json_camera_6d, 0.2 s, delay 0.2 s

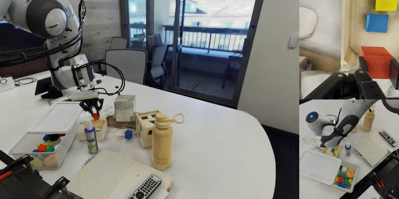R -309 85 1040, 13 88 45, -99 14 2, 30. Camera 648, -1 -90 -44
{"arm": {"position": [-0.309, 0.085, 1.040], "rotation": [0.048, 0.450, -0.892, -0.990, 0.140, 0.018], "gripper": 0.030}}

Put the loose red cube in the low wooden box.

{"arm": {"position": [-0.306, 0.090, 1.048], "rotation": [0.010, 0.440, -0.898, -0.990, 0.129, 0.052], "gripper": 0.000}}
